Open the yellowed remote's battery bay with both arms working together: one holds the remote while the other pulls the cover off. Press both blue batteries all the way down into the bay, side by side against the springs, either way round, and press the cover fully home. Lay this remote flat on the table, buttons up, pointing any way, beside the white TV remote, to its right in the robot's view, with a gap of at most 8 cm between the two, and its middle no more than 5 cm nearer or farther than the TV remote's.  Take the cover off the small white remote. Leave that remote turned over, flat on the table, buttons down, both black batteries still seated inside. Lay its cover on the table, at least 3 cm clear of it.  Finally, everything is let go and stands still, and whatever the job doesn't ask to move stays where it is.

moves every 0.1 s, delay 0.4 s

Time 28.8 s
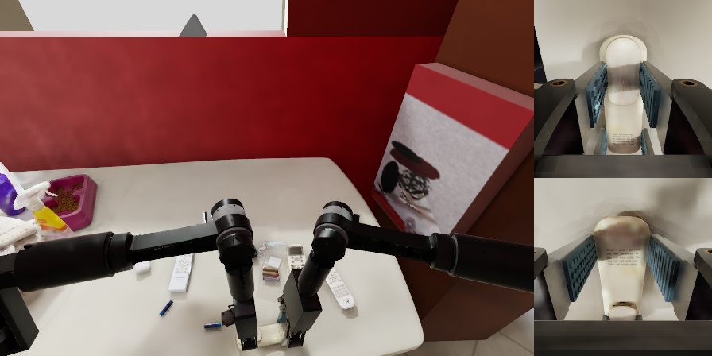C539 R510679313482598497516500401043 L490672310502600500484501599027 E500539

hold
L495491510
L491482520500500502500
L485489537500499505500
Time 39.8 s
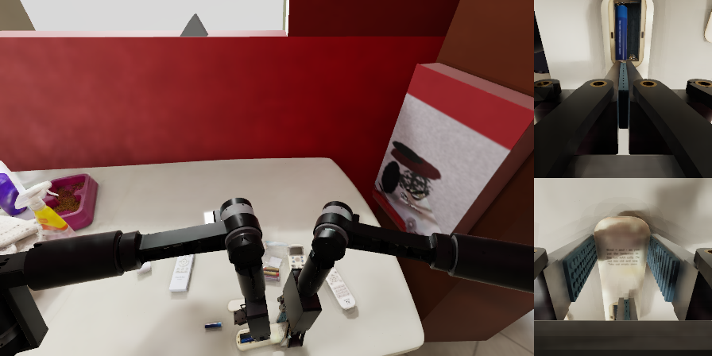C539 R510679313481598497516500401043 L497673310506600501484500599000 E500539

hold
hold
L505500501
L511499502
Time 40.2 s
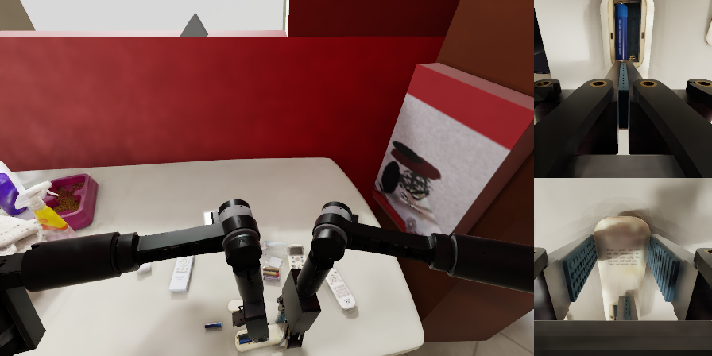C539 R509679312481598496517500401043 L497674309506600501485500599000 E500539

L508494501
L504489500
L494492501
L486496501
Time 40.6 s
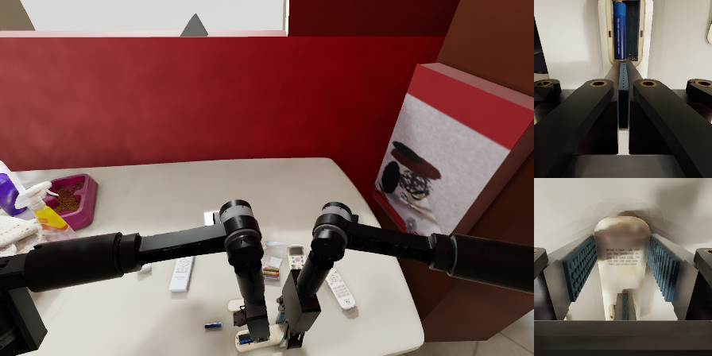C539 R510679312481598496516499401043 L498674310506600501484500599000 E500539

L480500501
L479502501
L487505500
L494506500
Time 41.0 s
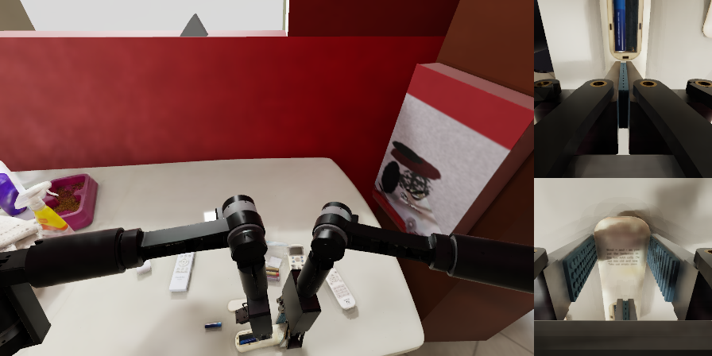C539 R510679312481598496516499401043 L497671310506600501484500599000 E500539

L498504500
hold
hold
hold
